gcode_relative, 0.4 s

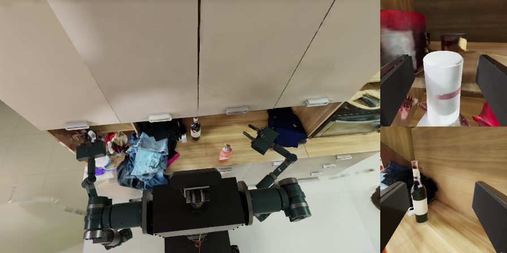R 438 -359 303, 71 70 -1, 70 -71 1, 56. L 521 583 280, 99 13 0, 13 -99 0, 54. Camera -135 19 1393, 50 -3 -86, -10 -99 -2

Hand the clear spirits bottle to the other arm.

T1 G91 G1 X0.0 Y0.0 Z0.0 A0.0 B0.0 C0.0 S56.3
T2 G91 G1 X-0.3 Y0.0 Z0.2 A-0.2 B-0.2 C0.1 S14.4
